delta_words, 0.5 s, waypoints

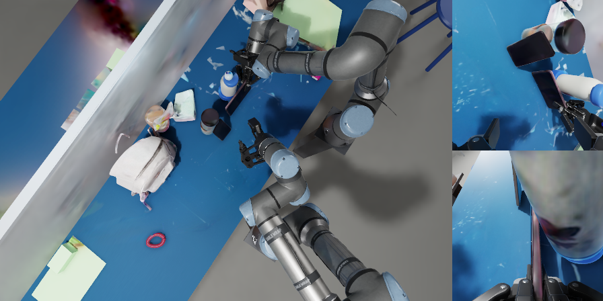R 81 1403 440, -20 66 -72, -77 35 53, 11. L 103 1202 204, -22 87 45, -38 -50 78, 87. Camera 1452, 0 99 11, 100 0 0

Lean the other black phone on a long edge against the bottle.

R left 1 away 1 tipaway 0 open 25 L tipaway 0 open 1
